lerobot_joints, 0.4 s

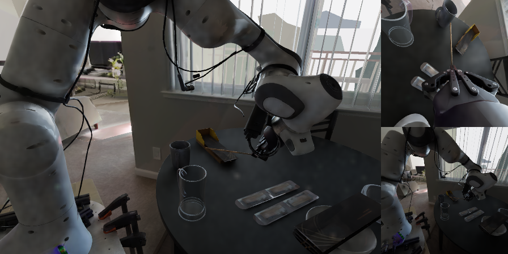R joints 3 29 -26 -107 53 113 6, 607 -82 182, 10 58 -81, 81 42 41, 4. Camera 52 -504 562, 51 76 -39, 83 -56 1
{"j1.pos": 2.7, "j2.pos": 29.4, "j3.pos": -25.6, "j4.pos": -106.5, "j5.pos": 53.2, "j6.pos": 112.6, "j7.pos": 5.8, "grip.pos": 5}

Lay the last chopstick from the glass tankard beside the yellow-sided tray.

{"j1.pos": -0.8, "j2.pos": 42.4, "j3.pos": -24.8, "j4.pos": -94.8, "j5.pos": 57.5, "j6.pos": 110.5, "j7.pos": 26.3, "grip.pos": 0}
